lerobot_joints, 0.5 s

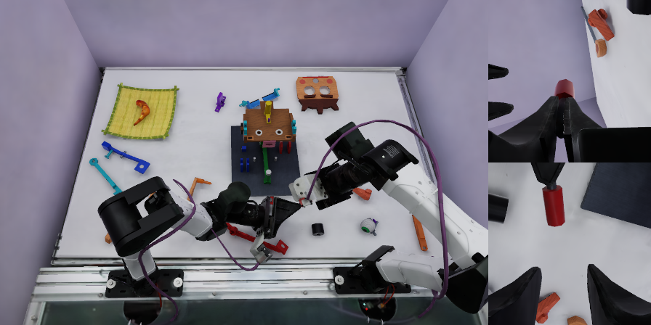R joints 33 67 66 -70 -19 -78, 186 -157 174, 7 43 -90, 90 36 25, 34. L joints -58 98 29 53 37 110, 163 -95 113, -10 -97 -23, 17 21 -96, 7. Camera -164 54 954, 49 -2 -87, -2 -100 1
{"right_j1.pos": 33.0, "right_j2.pos": 66.8, "right_j3.pos": 65.6, "right_j4.pos": -69.8, "right_j5.pos": -18.5, "right_j6.pos": -78.2, "right_grip.pos": 41, "left_j1.pos": -58.0, "left_j2.pos": 98.4, "left_j3.pos": 28.9, "left_j4.pos": 52.8, "left_j5.pos": 36.7, "left_j6.pos": 109.6, "left_grip.pos": 9}

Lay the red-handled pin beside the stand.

{"right_j1.pos": 33.7, "right_j2.pos": 67.1, "right_j3.pos": 64.3, "right_j4.pos": -69.5, "right_j5.pos": -17.7, "right_j6.pos": -78.5, "right_grip.pos": 42, "left_j1.pos": -58.4, "left_j2.pos": 98.9, "left_j3.pos": 29.9, "left_j4.pos": 54.5, "left_j5.pos": 36.1, "left_j6.pos": 108.3, "left_grip.pos": 0}
